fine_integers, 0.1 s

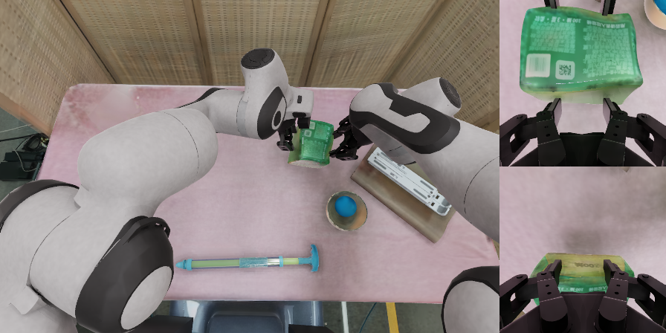R 609 -243 107, 6 43 -90, -99 12 -1, 50. L 622 -120 104, -5 -34 -94, -99 12 1, 50. Camera 240 -21 856, 35 2 -94, 7 -100 0
60907,-24309,10683,-18357,20760,4136,5036,62223,-11971,10373,18954,-21389,3191,5023

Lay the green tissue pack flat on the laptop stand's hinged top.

60232,-27272,10680,-18926,20691,4005,5033,61435,-15582,10378,19209,-20795,3728,4988
